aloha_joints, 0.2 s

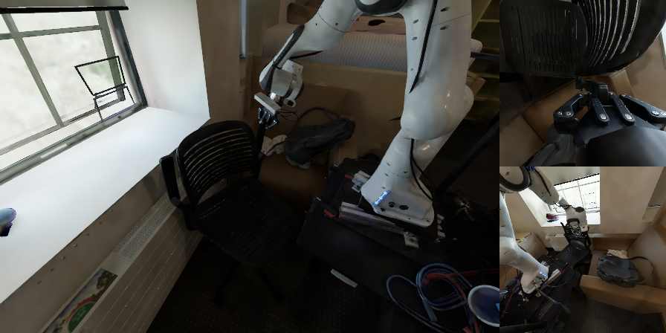R joints -15 28 2 -124 45 162 44, 598 -127 99, 29 17 -94, 94 -20 26, 25. Camera 117 689 620, 43 -63 -64, -82 -58 2
[-0.254, 0.487, 0.043, -2.157, 0.784, 2.835, 0.772, 0.28]

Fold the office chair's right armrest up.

[-0.272, 0.489, 0.062, -2.155, 0.795, 2.828, 0.725, 0.00]
